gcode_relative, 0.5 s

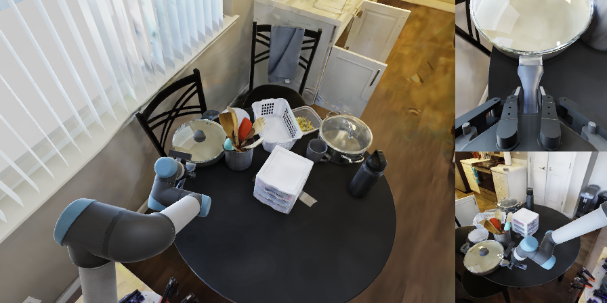R 567 344 85, 43 17 -89, 37 -93 0, 27. Camera 92 -227 1231, 48 34 -81, 58 -82 0

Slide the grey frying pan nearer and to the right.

G91 G1 X-25.4 Y-8.3 Z0.5 A0.0 B0.0 C0.0 S0.3
